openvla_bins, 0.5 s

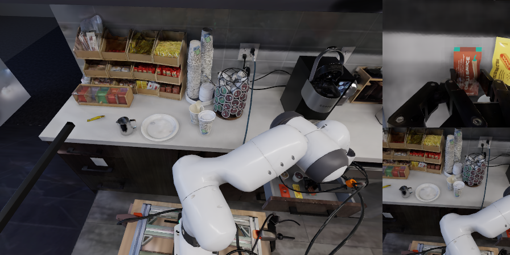R 652 329 1030, 2 69 73, -100 -3 6, 39. Camera 852, 0 -67 -74

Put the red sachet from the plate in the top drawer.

128 129 129 128 128 128 17
